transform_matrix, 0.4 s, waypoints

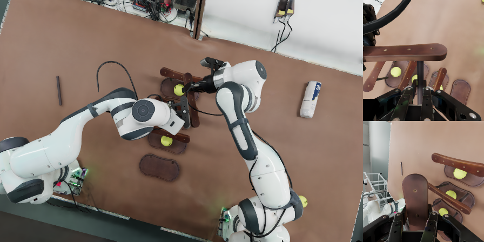R 562 -44 403, -25 64 -72, 27 -67 -69, 41. L 436 -31 392, 10 -27 -96, -93 -38 1, 14. Camera 367 -64 1436, 6 1 -100, 28 -96 1
right matrix: 0.930 0.267 -0.255 0.562 0.369 -0.672 0.643 -0.044 0.000 -0.691 -0.723 0.403; gripper: 0.041
left matrix: 0.364 -0.927 0.096 0.436 -0.885 -0.376 -0.274 -0.031 0.290 0.015 -0.957 0.392; gripper: 0.014

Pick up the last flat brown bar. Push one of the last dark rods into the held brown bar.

right matrix: 0.932 0.256 -0.256 0.569 0.362 -0.681 0.637 -0.047 -0.011 -0.686 -0.727 0.404; gripper: 0.001
left matrix: 0.359 -0.928 0.099 0.435 -0.887 -0.373 -0.274 -0.029 0.291 0.011 -0.957 0.394; gripper: 0.000
